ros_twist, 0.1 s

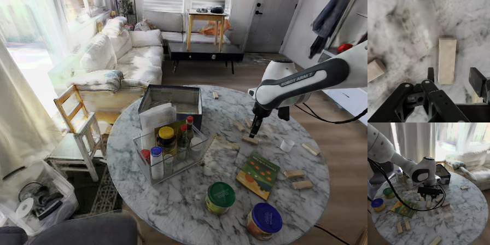R 646 -223 59, 0 0 -100, -44 90 0, 51. Camera 380 449 609, 58 -51 -63, -62 -78 6

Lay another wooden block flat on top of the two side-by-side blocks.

twist: {linear: {x: -0.018, y: -0.007, z: -0.123}, angular: {x: 0.00, y: 0.00, z: 0.00}}
gripper: {position: 0.051}
